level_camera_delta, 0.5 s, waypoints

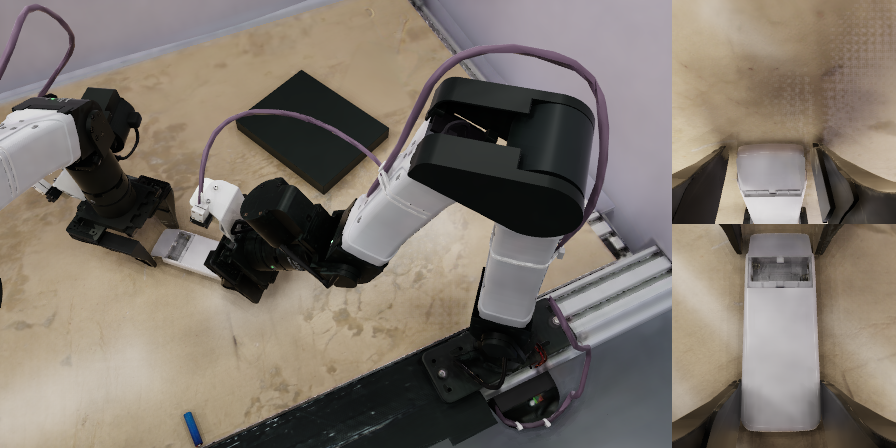R -157 710 365, -79 55 28, 33 -1 94, 54. L -276 717 406, 1 100 -3, 33 2 94, 65. Camera 731, -1 86 52, 100 1 0

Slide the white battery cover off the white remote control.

R501502499499501498458 L499495500503499502501
